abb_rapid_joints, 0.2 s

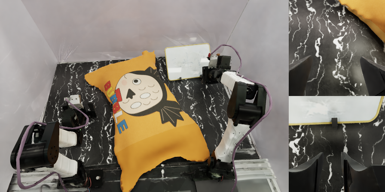R joints -13 117 82 -14 -11 -11, 501 -388 61, 67 5 -74, 6 -100 -1, 34. L joints 5 90 13 60 4 -3, 353 323 52, 96 2 -30, 4 -100 7, 89. Camera -102 18 841, 55 -3 -84, -5 -100 0
T_ROB_R: MoveAbsJ [-12.7,116.6,81.8,-14.1,-11.1,-11.2], vmax, fine, tool0;
T_ROB_R: g_MoveTo 34.3;
T_ROB_L: MoveAbsJ [5.0,90.5,12.6,60.3,3.9,-2.8], vmax, fine, tool0;
T_ROB_L: g_MoveTo 89.4;

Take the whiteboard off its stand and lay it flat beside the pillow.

T_ROB_R: MoveAbsJ [-13.3,119.6,88.6,-20.5,-11.8,-13.5], vmax, fine, tool0;
T_ROB_R: g_MoveTo 33.7;
